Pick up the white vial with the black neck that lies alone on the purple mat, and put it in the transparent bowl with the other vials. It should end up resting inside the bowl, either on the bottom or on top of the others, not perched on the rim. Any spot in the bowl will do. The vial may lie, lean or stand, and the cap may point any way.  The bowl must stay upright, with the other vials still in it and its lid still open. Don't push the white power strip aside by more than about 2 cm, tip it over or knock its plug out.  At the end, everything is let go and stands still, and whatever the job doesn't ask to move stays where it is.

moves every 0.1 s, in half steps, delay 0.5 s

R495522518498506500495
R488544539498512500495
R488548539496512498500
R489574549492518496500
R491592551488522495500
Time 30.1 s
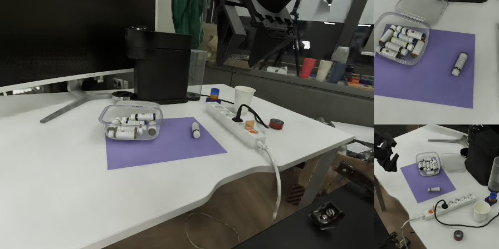C525 R523506341465570563588500548073

R491598553488524495500
R493608554486526493500
R495610554486528493500
R497604552488528493500
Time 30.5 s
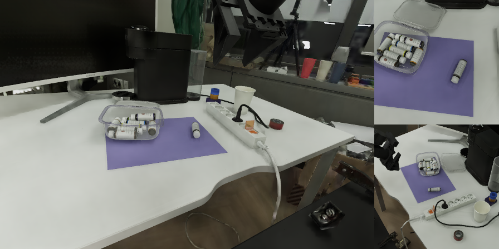C525 R521507345466568565589501546068

R497602552490528495500
R497598554490530495500
R497592552492528496500
R497590556492528496500
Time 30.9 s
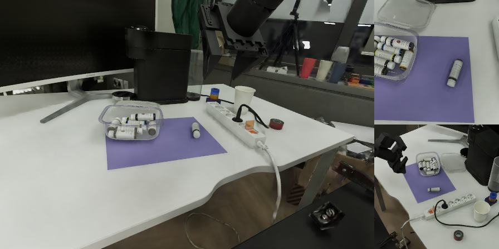C525 R519517354472570566593501537068

R495582558496528496500
R493572560498526498500
R496556544498520498500
R502552534496518498500
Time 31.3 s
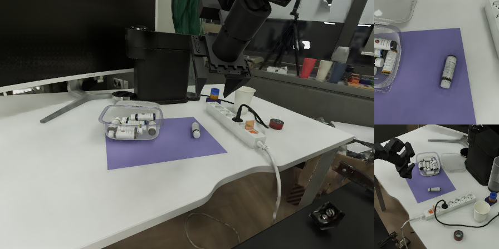C525 R517531362483575564597501525068

R506550530496516498500
R506554530496516496500
R509556526494514496500
R511554519494514494500
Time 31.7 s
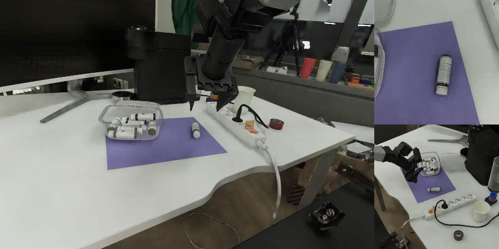C525 R515541369490576564599500515068

R513548517494512494500
R513546517496512496500
R511546517496512496500
R513548515494510494500
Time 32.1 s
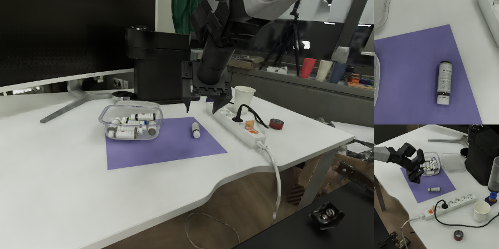C525 R514543373492575565599501511068

R513546513494510494500
R515542509494508494500
R516538503494508494500
R514536503494508494500
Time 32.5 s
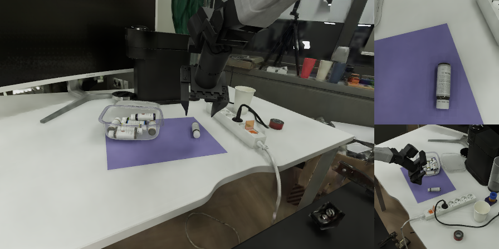C525 R513546375494576565600501508068

R514536503494506494500
R514536501494506494500
R514534497494504496500
R512522497496504496500
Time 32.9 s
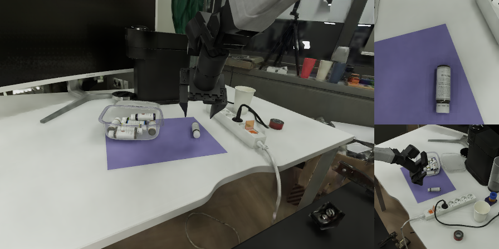C525 R513548377495576565600501507068

R506510498
R504506496
R500506496
R500506494
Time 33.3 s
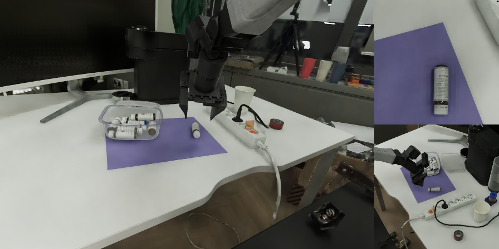C525 R514551377498577564600499505068

R500506496
R500506496
R500504496
R500504496
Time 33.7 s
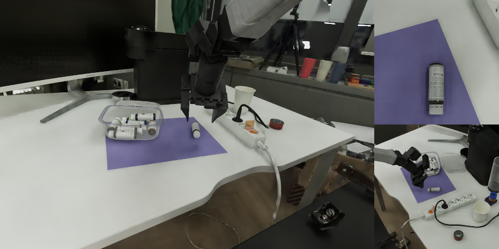C525 R515552377499577563600499503068

R500504496
R500504496
R500504496
R500504496
R500504496
R500502496
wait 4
R500512528
R497524554
R492530577
R493524589
R493512583506498506500
R490504573506496506500
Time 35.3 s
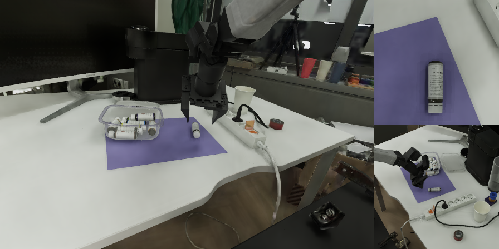C525 R515553377499578563600498503068

R485500559506494506500
R485502549506494506500
R486502539506494506500
R488502537506494506500
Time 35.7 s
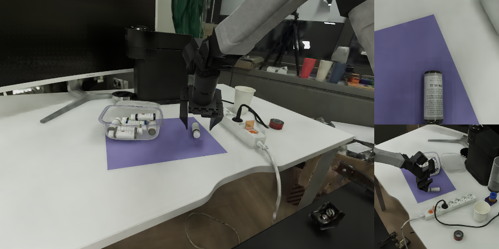C525 R516562385502579561600496501068

R488498537506494506500
R488488535506494506500
R488486535506494508500
R488486533506494508500
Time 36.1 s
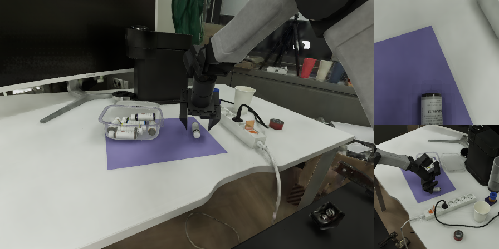C525 R515566392503579561600496500068

R488490533506494508500
R490492531506494506500
R490494529506494506500
R489494527506494506500
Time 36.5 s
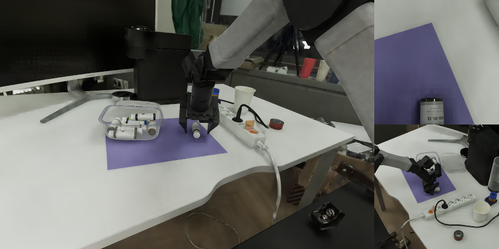C525 R515569393503579561600496500068

R489494525504494506500
R491494525504496506500
R491492525504496506500
R491494523504496504500
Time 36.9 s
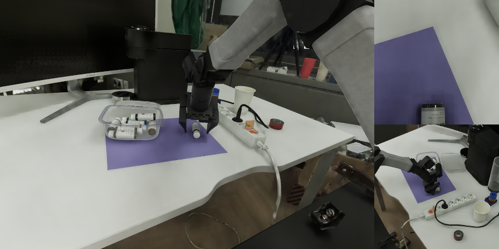C525 R515569394502579561600496500068

R491492521504496504500
R493494516502496504500
R496494508
R496494506
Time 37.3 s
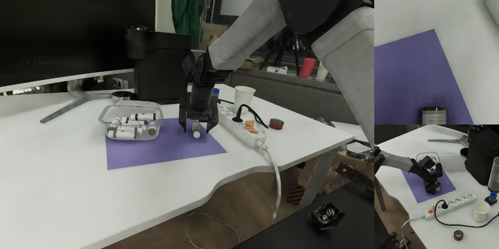C525 R515569395502579562600497501068

R498494502
R498494500
R498496500
R498496500
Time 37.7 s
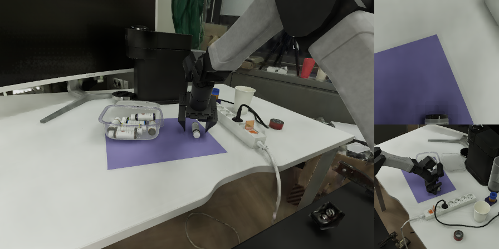C525 R514570397500578563600498502068

R500496500
hold
hold
hold
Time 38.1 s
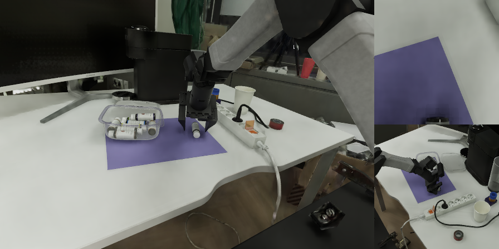C525 R514569398499578563600499503068

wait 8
R500498498500500500460
R500498498500500500460
R500498498500500500460
R500498498500500500479
R500498498500500500492
R500498498500500500493
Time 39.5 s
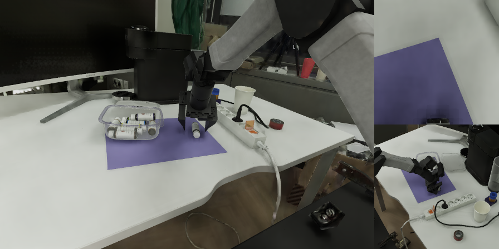C525 R514569398499578563600499503055

R500498498500500500493
R490458497502498500490
R482414495502494500490
R461376492504486500504
